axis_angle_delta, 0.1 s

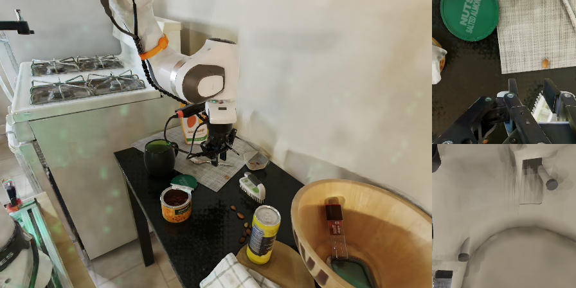R 536 -22 107, 3 0 -100, 99 10 3, 36. Camera 124 -424 537, 59 60 -54, 73 -68 5

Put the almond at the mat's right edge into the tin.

position: 4.0 0.4 -3.3; rotation: 0.16 0.54 0.82 3.7; gripper: 3.6
